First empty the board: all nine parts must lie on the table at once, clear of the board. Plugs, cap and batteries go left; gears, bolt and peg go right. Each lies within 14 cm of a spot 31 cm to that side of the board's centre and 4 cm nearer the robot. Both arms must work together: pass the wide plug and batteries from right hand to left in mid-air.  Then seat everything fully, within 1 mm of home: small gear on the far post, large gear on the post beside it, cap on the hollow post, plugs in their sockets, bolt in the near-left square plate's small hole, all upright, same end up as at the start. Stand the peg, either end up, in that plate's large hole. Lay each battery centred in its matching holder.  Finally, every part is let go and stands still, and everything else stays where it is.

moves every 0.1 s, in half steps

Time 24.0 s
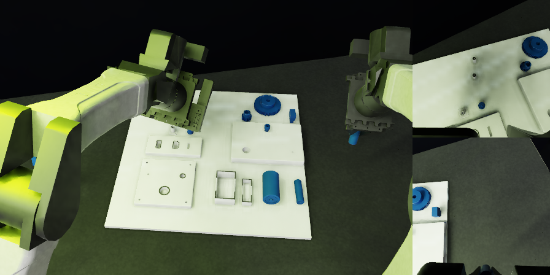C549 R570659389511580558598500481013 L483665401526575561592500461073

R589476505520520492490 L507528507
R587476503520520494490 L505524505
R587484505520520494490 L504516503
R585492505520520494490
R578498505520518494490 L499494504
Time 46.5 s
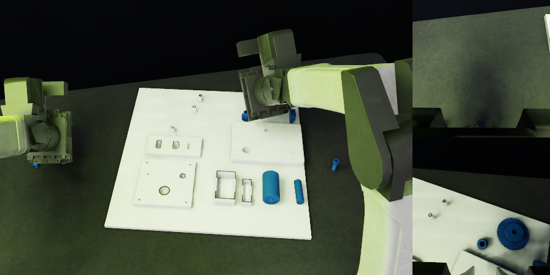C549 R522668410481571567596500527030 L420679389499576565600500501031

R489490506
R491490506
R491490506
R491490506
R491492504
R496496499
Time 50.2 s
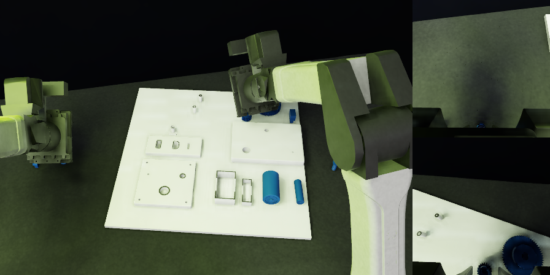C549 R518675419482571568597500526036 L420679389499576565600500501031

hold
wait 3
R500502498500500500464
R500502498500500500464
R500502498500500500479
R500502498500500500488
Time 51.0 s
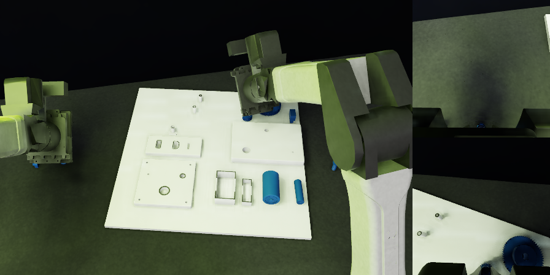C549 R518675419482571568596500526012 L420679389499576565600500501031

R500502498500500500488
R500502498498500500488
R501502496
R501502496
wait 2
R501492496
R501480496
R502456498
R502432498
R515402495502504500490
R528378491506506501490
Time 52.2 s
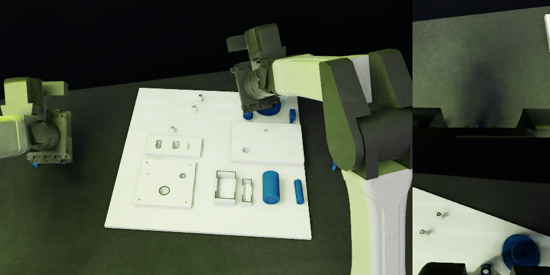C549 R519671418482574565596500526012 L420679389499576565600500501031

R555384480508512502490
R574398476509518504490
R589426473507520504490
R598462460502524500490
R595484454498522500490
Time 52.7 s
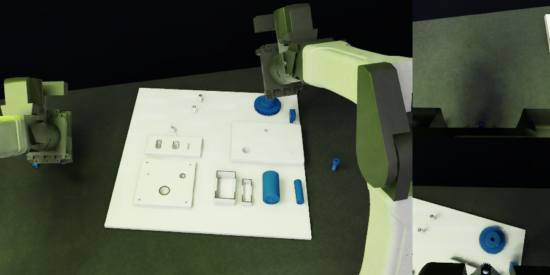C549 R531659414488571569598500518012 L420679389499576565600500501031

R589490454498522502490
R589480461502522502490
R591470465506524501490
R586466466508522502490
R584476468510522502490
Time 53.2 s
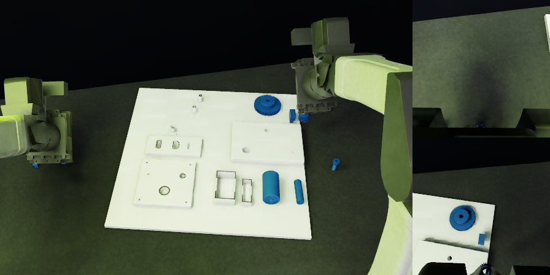C549 R548661405497574567600500505012 L420679389499576565600500501031

R583486470510522502490
R579494473510520502490
R560512483512516502490
R540520496514510501490
R524520505514506501490
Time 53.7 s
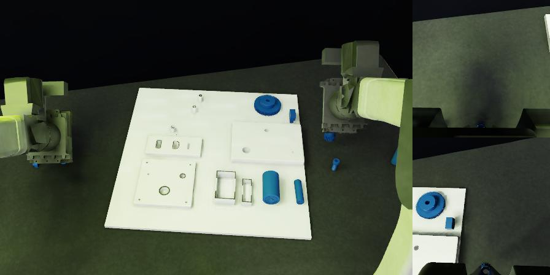C549 R560669398504575566600500494012 L420679389499576565600500501031

R518512512514504501490
R515510519514504501490
R513516517512502500490
R510520510508502502490
R509518506506502501490
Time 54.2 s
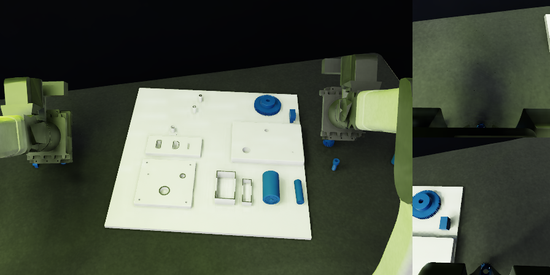C549 R560673399505573568600500493012 L420679389499576565600500501031

R509512508506502501490
R511508508506502501490
R511510508506502501490
R509514506
R509510504
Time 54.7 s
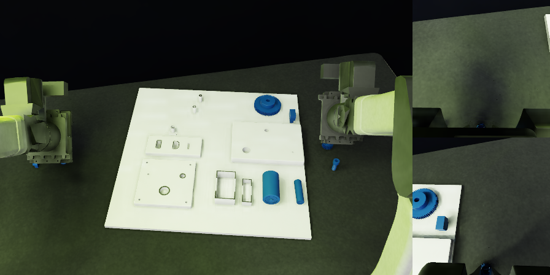C549 R561676400505572569600500493012 L420679389499576565600500501031

R507504504
R508502502
R508502500
R508500500
R508502500
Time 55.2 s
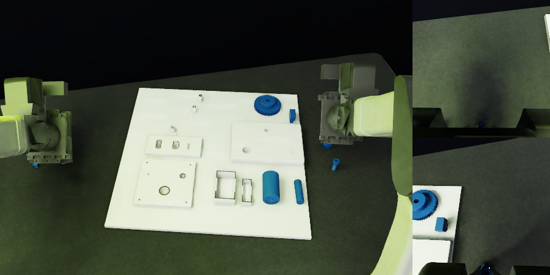C549 R561676400505571570600500493012 L420679389499576565600500501031

R508500500
R504502499
hold
hold
hold
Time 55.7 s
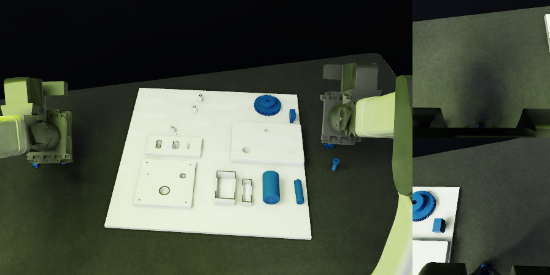C549 R562676400505571571600500493012 L420679389499576565600500501031

R500500498498500500522
R500500498498500500522
R499490494498500500521
R500482492
R498460487
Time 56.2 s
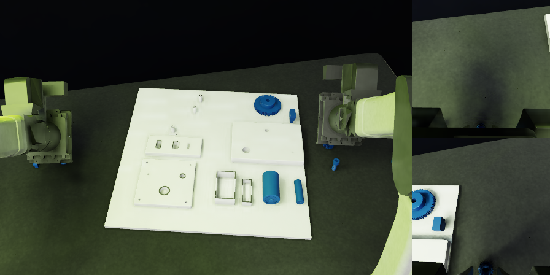C549 R562677399505572569600500493034 L420679389499576565600500501031

R499438484
R485408495504496499500
R471384511508492500500
R450398537510486500500
R433422552508480500500
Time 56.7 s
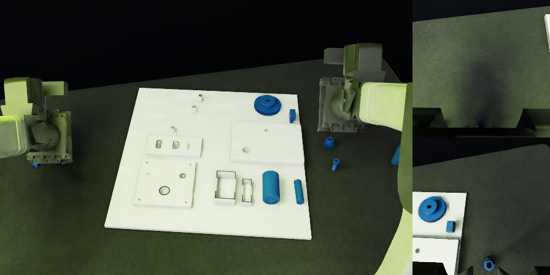C549 R559665400503571570600500496034 L420679389499576565600500501031

R430452545504480501500
R430478545498480500500
R431494548496480499500
R436496544496480499500
R436494546498482500500
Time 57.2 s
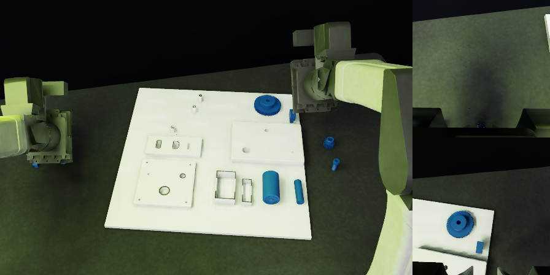C549 R546663410494572569600501508034 L420679389499576565600500501031

R442490544500484498500
R447492542502488498500
R453492533502488498500
R462496527502492500500
R471496525
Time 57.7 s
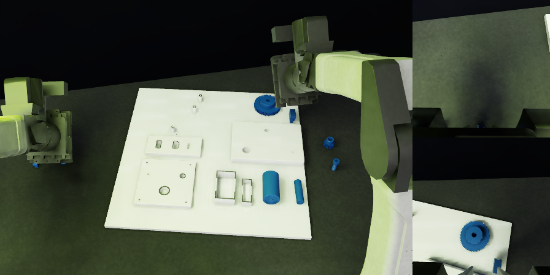C549 R538666416490572568599500514034 L420679389499576565600500501031

R475494524
R475492522
R473488523
R475484524506498499500
R477484524506498499500
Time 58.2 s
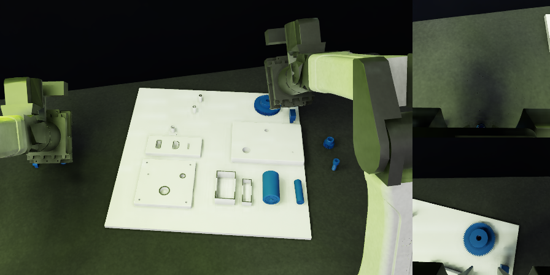C549 R536668417489573567599501516034 L420679389499576565600500501031

R477486524506500501500
R482484521506500501500
R486482520506502501500
R488478518508502502500
R488476518508502500500
R488476518508500500500
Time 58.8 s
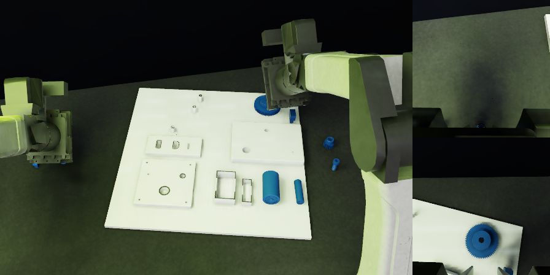C549 R535669418489574567599501516034 L420679389499576565600500501031

R488476518508500500500
R489478516508500502500
R494486511
R499494506
R502496502
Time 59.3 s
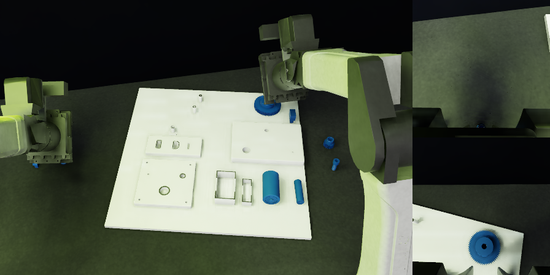C549 R533667420488571569599500516034 L420679389499576565600500501031

hold
hold
R498502512500500500519
R495506524500500500519
R491514533500500500509
R492524531
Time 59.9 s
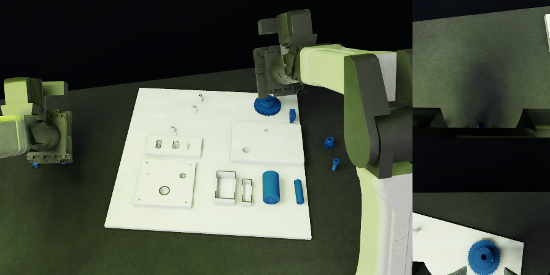C549 R532666425488570571599500516053 L420679389499576565600500501031

R493526517
R494528511
R495526507
R494524509
R496520507
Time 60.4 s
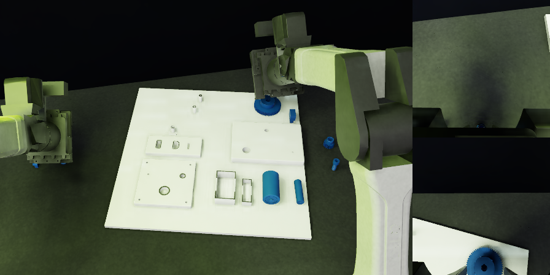C549 R532670428488571570599500516053 L420679389499576565600500501031

R497520504
R498520502
R497520504
R498522502
R498524500
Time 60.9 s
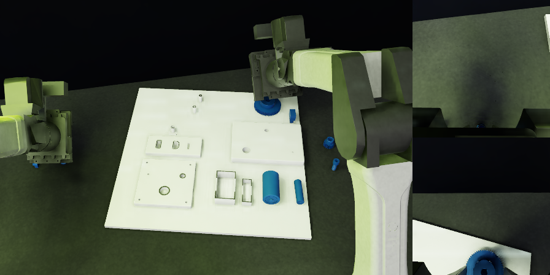C549 R531673429488570570599500516053 L420679389499576565600500501031

R498518498
R499514496
R499512496
R499514494
R499514494
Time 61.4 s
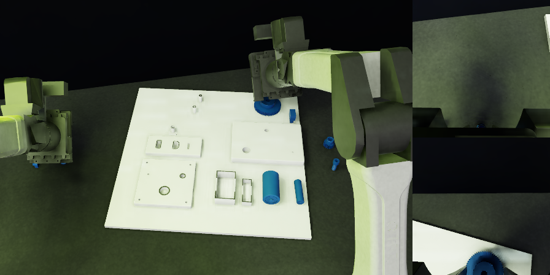C549 R531673429488570570599500516053 L420679389499576565600500501031

R499514494
R500514492
R500512492
R499508494
R499508494
R501508494
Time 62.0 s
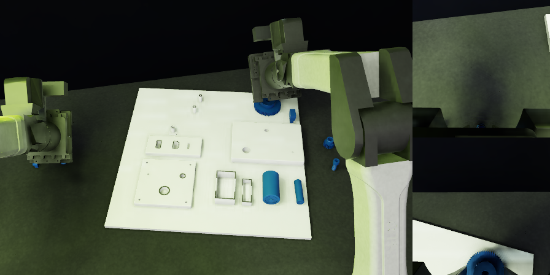C549 R531674429488571570599500516053 L420679389499576565600500501031

R501506494
R500504498
hold
hold
hold
R500498500500500500460
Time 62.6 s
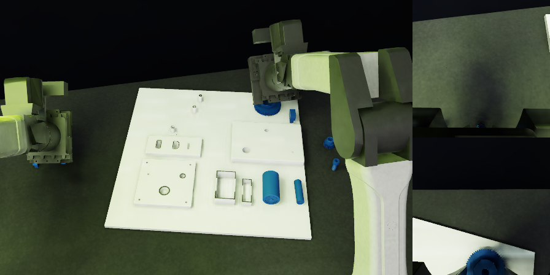C549 R531675428488571569599500516046 L420679389499576565600500501031

R500498500500500500460
R500498500500500500461
R502498500500500500471
R502498500500500500472
R502498500500500500471
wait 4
R500486500
R500476500
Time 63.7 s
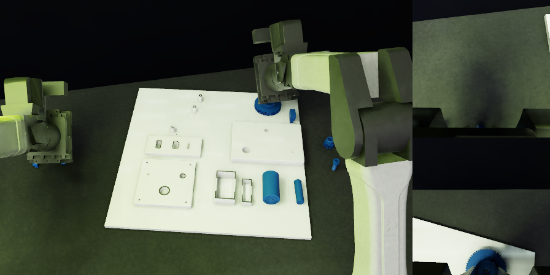C549 R531675428488571569599501516029 L420679389499576565600500501031

R500452500
R502428500
R514398493502502500490
R523374484506506501490
R545382466508510502490
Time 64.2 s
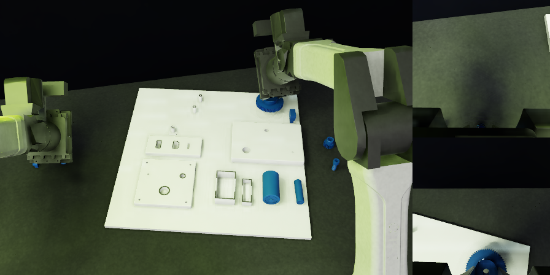C549 R532668426489574566599501516029 L420679389499576565600500501031

R562396455510516502490
R575424450510520500490
R581460441504522499490
R577480440502520500490
R572482445504518501490
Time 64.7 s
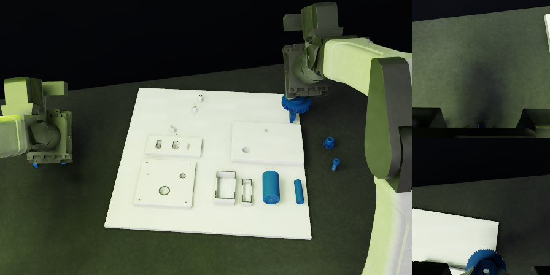C549 R545661415497575566600500505029 L420679389499576565600500501031

R573470449510520500490
R572460455514520501490
R571454461516520499490
R573456461516520499490
R573462459516520499490
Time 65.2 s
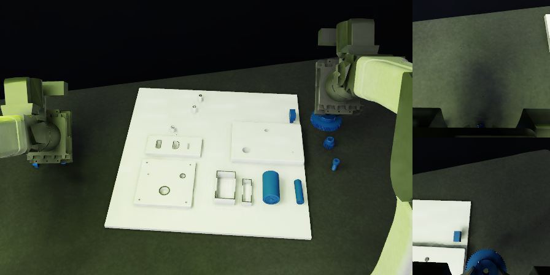C549 R559661403505575566600500493029 L420679389499576565600500501031

R572468457515518499490
R570476457513518498490
R570484457513518498490
R565490460513516498490
R549510471513510498490
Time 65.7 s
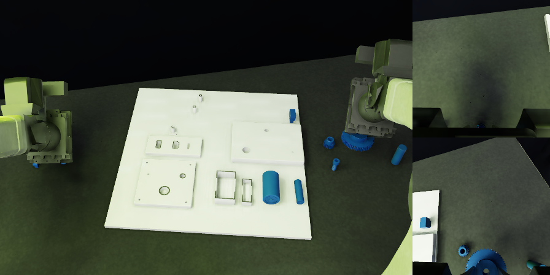C549 R573664391514575564598500479029 L420679389499576565600500501031

R533522488515506497490
R518526500515500497490
R515518509515500497490
R513512517515498497490
R511512518513498496490
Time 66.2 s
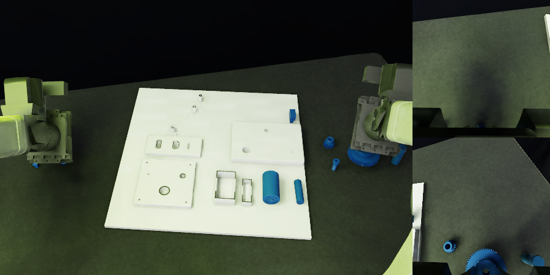C549 R576671389517574565597500476029 L420679389499576565600500501031

R507514516511498498490
R506514511509498498490
R504512511509498498490
R504510509506498499490
R504510509506498499490
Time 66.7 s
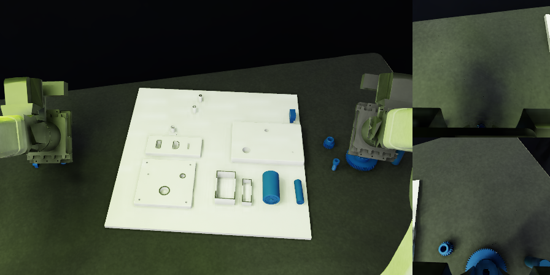C549 R576675389517573566597500476029 L420679389499576565600500501031

R504510509506498499490
R505506507506498499490
R503500505506498499490
hold
hold
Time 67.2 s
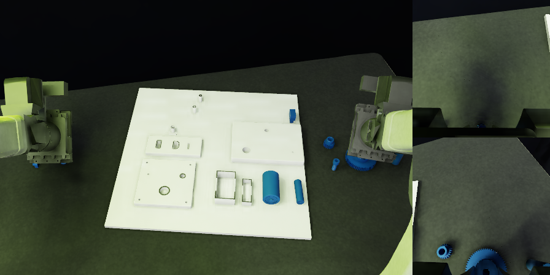C549 R576676390517572567597500476029 L420679389499576565600500501031

hold
R502500500502498498522
R502500500502498498522
R502500500500498500521
hold
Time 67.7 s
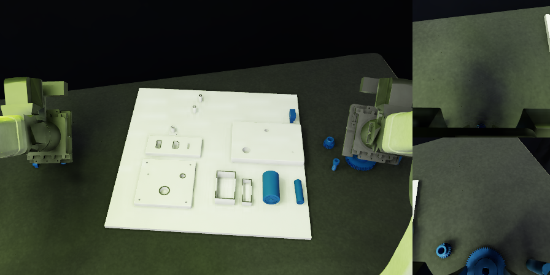C549 R577677390516572568597500476051 L420679389499576565600500501031

R502496502
R500496502
R499496504
R500496502
R498486500
R499476496
R496454491
R493430486
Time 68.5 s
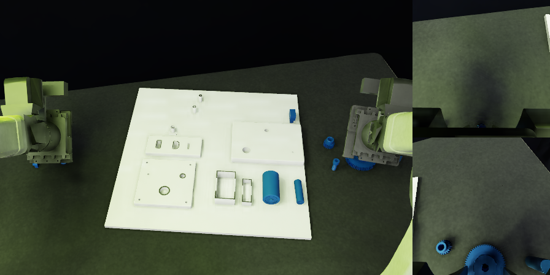C549 R576676388516573567597500477050 L420679389499576565600500501031

R474406495509498498500
R456394504517494497500
R435420518521490498500
R421450529523486498500
R431474531521490498500
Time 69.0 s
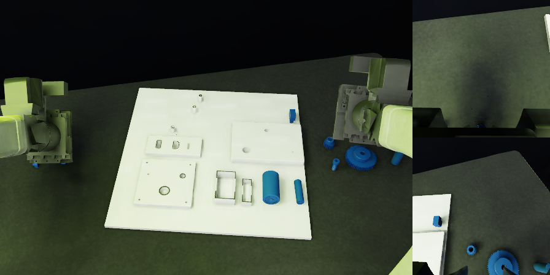C549 R566662391510565576599501486050 L420679389499576565600500501031

R435484538525490497500
R435488542529492498500
R438490545529492498500
R440506545527494499500
R449516541523498498500
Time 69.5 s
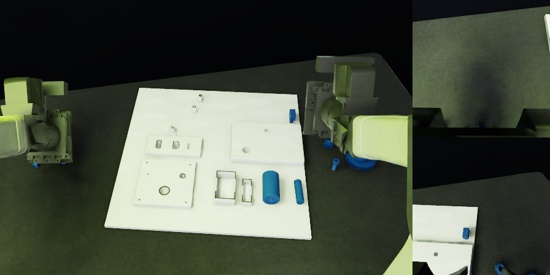C549 R553662398504553585600500496050 L420679389499576565600500501031

R456522536518500500500
R464516530516502501500
R475512526514504501500
R482510519512504502500
R487514514508506502500
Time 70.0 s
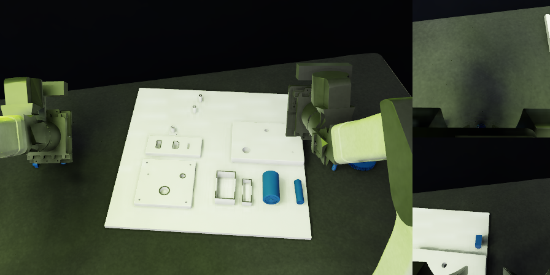C549 R547666403502548588600500498050 L420679389499576565600500501031

R488516508504506501500
R489516506
R487516504
R489516504
R489516504
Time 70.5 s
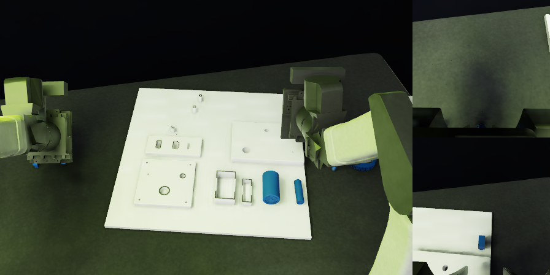C549 R545669405503547588600499497050 L420679389499576565600500501031

R491512502
R494506501
R496502501
R496502499
R496504499
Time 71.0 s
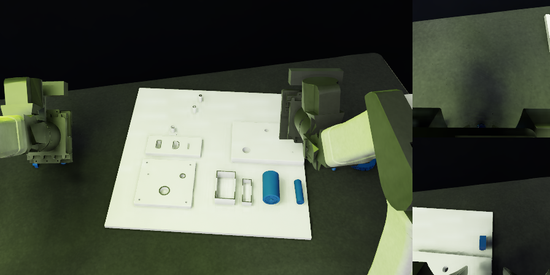C549 R545670405503547588600499497050 L420679389499576565600500501031

R496504499
R496504497
R498504498
R500504498
R500504498
